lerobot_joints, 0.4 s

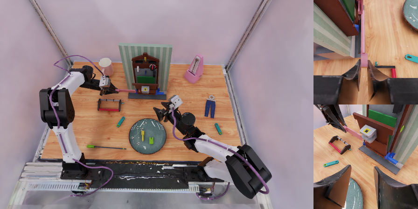R joints 37 69 20 49 -5 2, 293 -71 195, 75 67 0, 67 -75 -2, 44. L joints 1 120 93 -57 68 99, 424 170 129, 6 -93 -37, -97 4 -25, 11. Camera -120 -49 917, 50 -1 -86, 1 -100 2
{"right_j1.pos": 37.0, "right_j2.pos": 68.7, "right_j3.pos": 20.2, "right_j4.pos": 49.4, "right_j5.pos": -5.1, "right_j6.pos": 1.7, "right_grip.pos": 52, "left_j1.pos": 1.5, "left_j2.pos": 120.2, "left_j3.pos": 93.0, "left_j4.pos": -56.5, "left_j5.pos": 68.1, "left_j6.pos": 99.5, "left_grip.pos": 13}

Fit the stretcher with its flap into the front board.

{"right_j1.pos": 37.0, "right_j2.pos": 68.7, "right_j3.pos": 20.2, "right_j4.pos": 49.4, "right_j5.pos": -5.1, "right_j6.pos": 1.7, "right_grip.pos": 53, "left_j1.pos": 1.5, "left_j2.pos": 120.1, "left_j3.pos": 93.6, "left_j4.pos": -55.6, "left_j5.pos": 69.8, "left_j6.pos": 99.1, "left_grip.pos": 0}
